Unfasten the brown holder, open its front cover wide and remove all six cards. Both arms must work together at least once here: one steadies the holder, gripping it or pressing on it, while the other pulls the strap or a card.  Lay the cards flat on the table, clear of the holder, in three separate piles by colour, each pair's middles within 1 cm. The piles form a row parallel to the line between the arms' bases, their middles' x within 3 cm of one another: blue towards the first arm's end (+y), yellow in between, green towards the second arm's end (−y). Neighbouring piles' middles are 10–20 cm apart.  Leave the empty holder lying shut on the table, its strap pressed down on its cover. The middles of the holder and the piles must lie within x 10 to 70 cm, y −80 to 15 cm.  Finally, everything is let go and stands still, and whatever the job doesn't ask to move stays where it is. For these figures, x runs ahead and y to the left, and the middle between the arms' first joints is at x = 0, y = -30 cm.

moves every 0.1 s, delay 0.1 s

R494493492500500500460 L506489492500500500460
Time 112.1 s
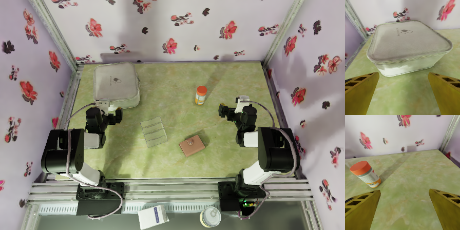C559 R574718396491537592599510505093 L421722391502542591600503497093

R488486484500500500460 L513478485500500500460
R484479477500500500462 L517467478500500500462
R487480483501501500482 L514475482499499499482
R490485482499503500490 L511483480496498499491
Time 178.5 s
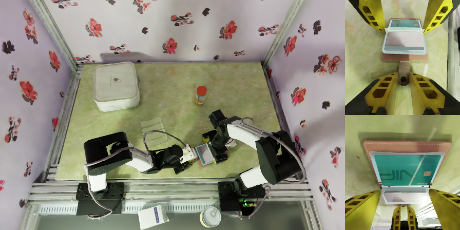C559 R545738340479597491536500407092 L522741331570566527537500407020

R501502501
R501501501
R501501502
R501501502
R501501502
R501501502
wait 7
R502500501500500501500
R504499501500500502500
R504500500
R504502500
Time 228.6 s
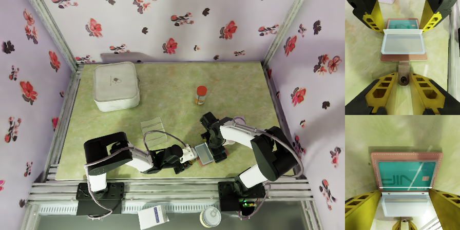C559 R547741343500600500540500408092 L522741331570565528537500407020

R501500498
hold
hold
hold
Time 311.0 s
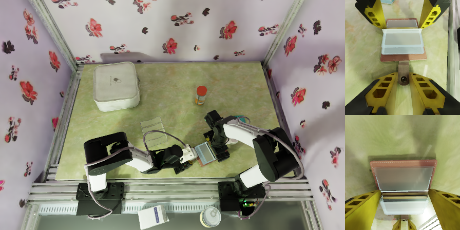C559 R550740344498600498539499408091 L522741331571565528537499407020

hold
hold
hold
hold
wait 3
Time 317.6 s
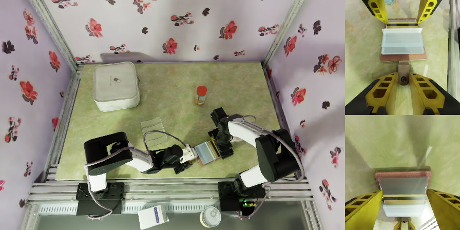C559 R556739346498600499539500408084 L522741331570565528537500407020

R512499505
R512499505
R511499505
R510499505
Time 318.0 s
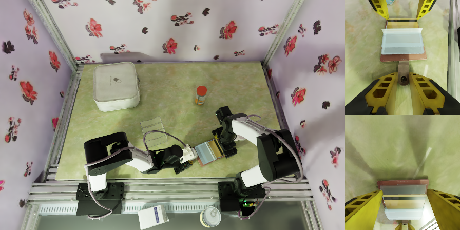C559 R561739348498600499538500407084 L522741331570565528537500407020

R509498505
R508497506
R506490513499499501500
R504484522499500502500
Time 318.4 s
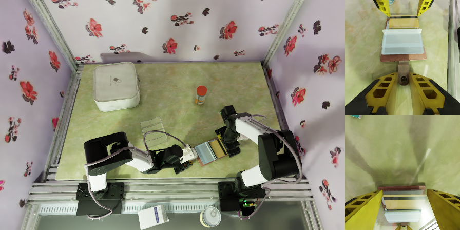C559 R564738348499600498538499408084 L522741331571565528537500407020

R502484536499505503500
R501491543499509503500
R500499539497511503500
R498501539497513503500
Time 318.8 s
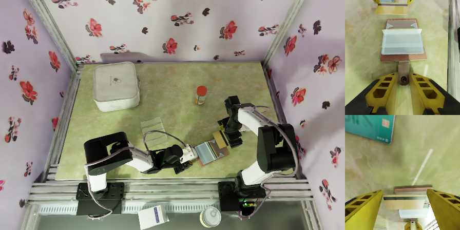C559 R566734359499600500534501406084 L522741331571565528537500407020

R498500542498516504500
R497500541498516504500
R497503537498515504500
R496506530498514504500
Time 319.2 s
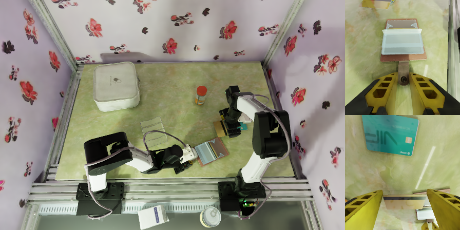C559 R568733374499600501520501402084 L522741331571565528537500407020

R495509525497513504500
R495509521497511504500
R494511515498508504500
R494513509498506504500
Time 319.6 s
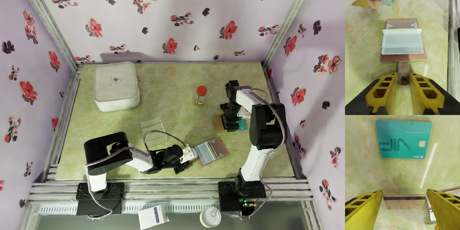C559 R568734379499600500512500401084 L522741331571565528537500407020

R494515505498504504500
R494515506499504504500
R493517506499503504500
R493518507500503504500
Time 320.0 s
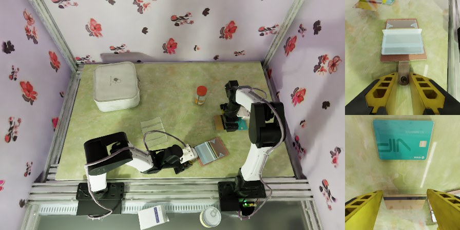C559 R568736380499600499510499401084 L522741331571565528537500407020

R493519506500503504500
R493519505499503504500
R493516504499503504500
R493514505499502504500
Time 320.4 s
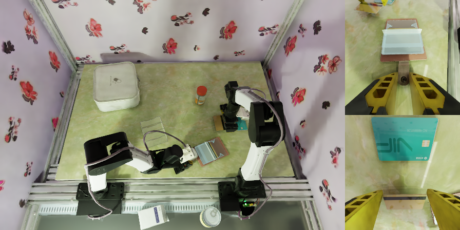C559 R568738380499600499510499401084 L522741331571565528537500407020

R493513504500502504500
R493513504500502504500
R493513504500502504500
R494510503499502504500
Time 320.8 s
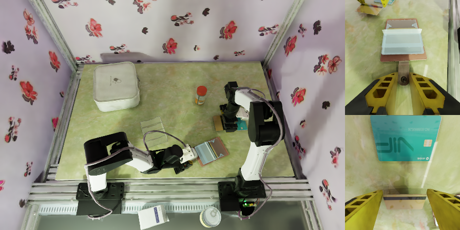C559 R568739380499600499510499400084 L522741331571565528537500407020

R495506502500502503500
R496502502
R498500502
hold
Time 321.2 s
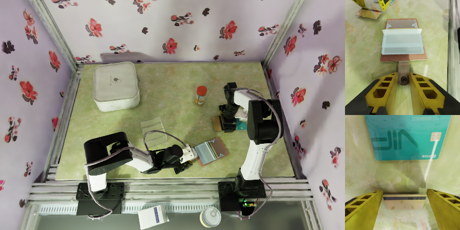C559 R567741381496600499508499400084 L522741331571565528537500407020

hold
hold
hold
R500500499499499500514
R500500499499499500506
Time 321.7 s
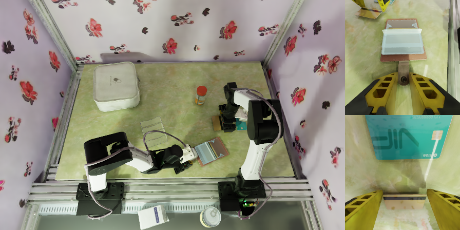C559 R567741381495600499507500400085 L522741331571565528537500407020

hold
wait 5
R500494500
R500490500
R497481494500498500500
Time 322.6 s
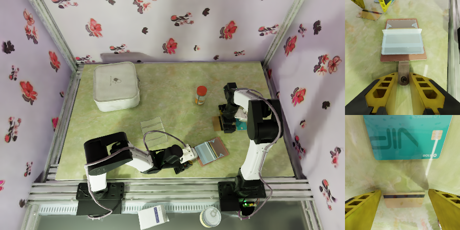C559 R567741381496600498508498400091 L522741331571565528537500407020

R495473489501497500500
R489475477501493500500
R484477467503490500500
R481485461502489500500
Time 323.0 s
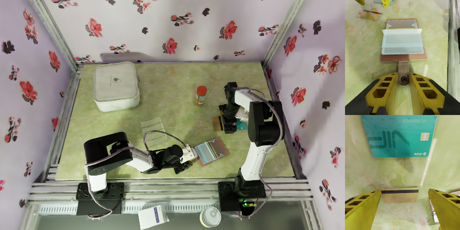C559 R566737376496600498511498401091 L522741331571565528537500407020

R481491457501488499500
R482493460502488499500
R483493464503488500500
R482493466504488500500
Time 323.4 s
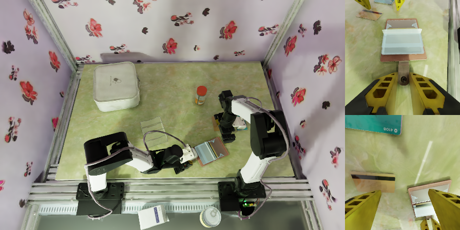C559 R560736361497600494523495403091 L522741331571565528537500407020

R483494469504489500500
R484495470504490500500
R489495480505493501500
R491497484505495501500
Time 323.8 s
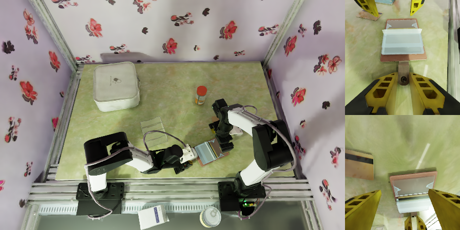C559 R555736351497600494534495406091 L522741331571565528537500407020

R492498487505496501500
R491500488504497500500
R492499492505498501500
R493499495505499501500
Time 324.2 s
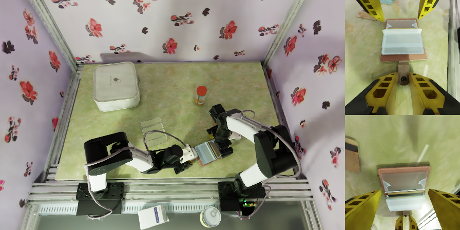C559 R553736346498600493539494408091 L522741331571565528537500407020

R494499496506499501500
R494500499506500501500
R495503500506501501500
R496504502506501501500
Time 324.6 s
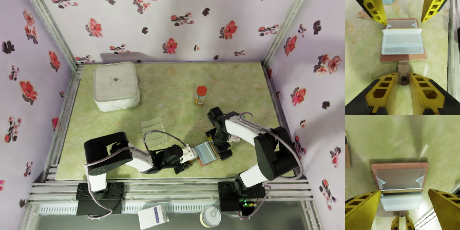C559 R552737343498600493540494409091 L522741331571565528537500407020

R497503503506501501500
R497500504506501501500
R497499505505501501500
R497498504505501501500
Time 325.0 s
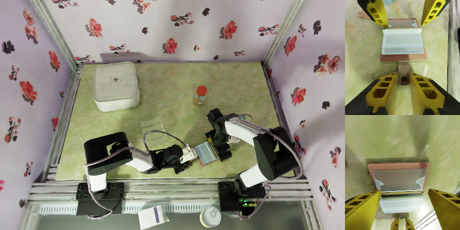C559 R552739343498600493540495408091 L522741331571565528537500407020

R497498504505501501500
R497498504505501501500
R498498503504501501500
R499498503503500500500
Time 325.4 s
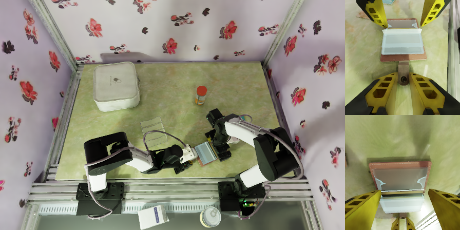C559 R551739343497600495540497408091 L522741331571565528537500407020

R500499502
hold
hold
hold
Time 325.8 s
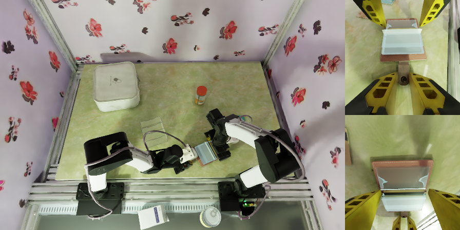C559 R551738344497600497539499408091 L522741331571565528537500407020

R502500501
hold
hold
hold
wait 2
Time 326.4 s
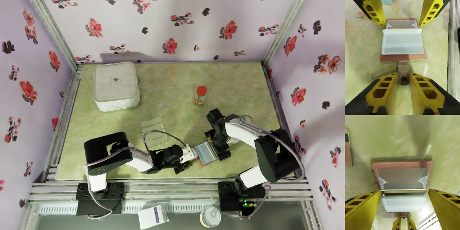C559 R551738344497600498539499408090 L522741331571565528537500407020

R500502500
R499504500
R498505500
R497506499
R495506497
R494506496
R493506495
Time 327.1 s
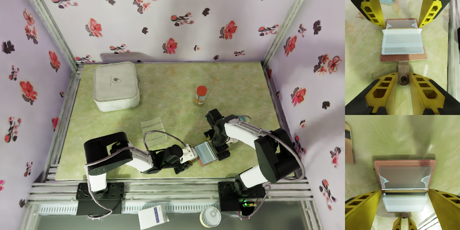C559 R550738344497600499541500409090 L522741331571565528537500407020

R493506494
R494506494
R494507494
R492507493497501501500
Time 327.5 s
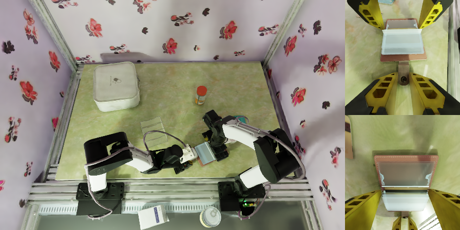C559 R549738344499600500541501409090 L522741331571565528537500407020

R491507493497501502500
R492507493497502502500
R492507493496502503500
R493507494496502503500
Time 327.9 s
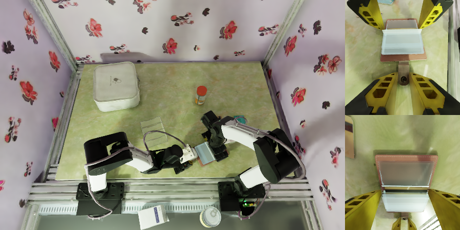C559 R548739344501600502542501409090 L522741331571565528537500407020

R492507494496502504500
R492507494496502504500
R492507494496502504500
R493506494496502504500
R493506493496502504500
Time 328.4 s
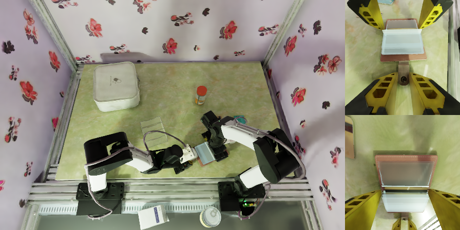C559 R548739344501600502541501409090 L522741331571565528537500407020

R497503495496502503500
R502500497497502502500
R504500498497502502500
R506501499497501502500
R506501498497501502500
R506502498497500501500
R504503498497499501500
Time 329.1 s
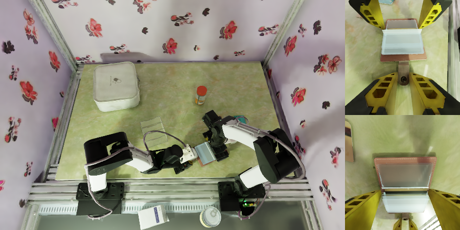C559 R549739344500600501539501408090 L522741331571565528537500407020

R503504498497499501500
R502504498498499502500
R501505497498499502500
R501505498
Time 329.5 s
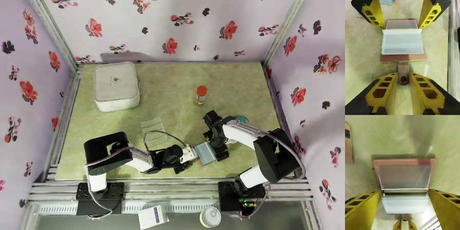C559 R550739344500600500539500408090 L522741331571565528537500407020

R500503499
R500502499
R500502499
R501502498
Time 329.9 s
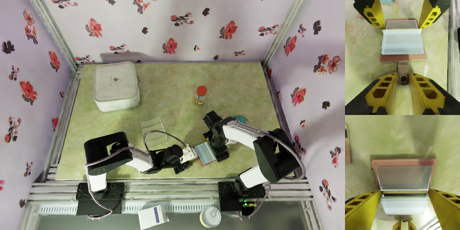C559 R550740344500600501539501408090 L522741331571565528537500407020

R501502498
R501502498
R500502498
R500501499
